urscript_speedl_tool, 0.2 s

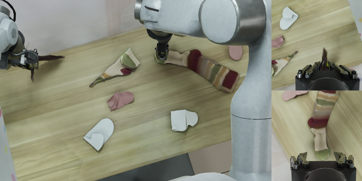R 108 1104 393, 17 98 4, -22 8 -97, 77. L -314 995 289, 4 100 -4, -100 4 3, 23. Camera 1210, 0 98 21, 100 0 0

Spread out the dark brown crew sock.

speedl(in_tool([0.000, 0.000, 0.000, 0.00, 0.00, 0.00]), a=5) # right
rq_move(33) # right
speedl(in_tool([0.173, -0.002, -0.007, -0.07, -0.01, -0.27]), a=5) # left
rq_move(255) # left
